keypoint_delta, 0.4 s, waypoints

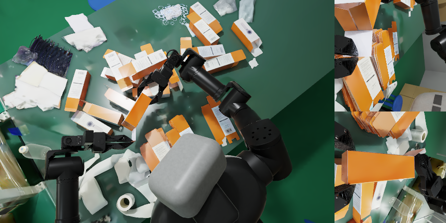R -114 935 337, -59 52 -62, -81 -36 46, 60. L -163 900 126, 89 45 9, 11 -3 -99, 1. Camera 1091, 0 96 29, 100 0 0

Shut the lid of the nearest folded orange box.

R500500500488494508512504494 L501501518499498479504500470
